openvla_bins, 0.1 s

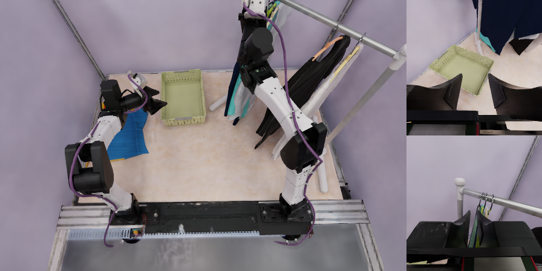R 178 -402 706, 22 -97 10, 94 19 -27, 18. L -179 -158 921, 83 -41 37, 54 72 -43, 67. Camera 937, -3 -47 -88

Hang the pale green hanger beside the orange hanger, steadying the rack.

128 127 129 128 128 128 52 128 128 128 128 128 128 186
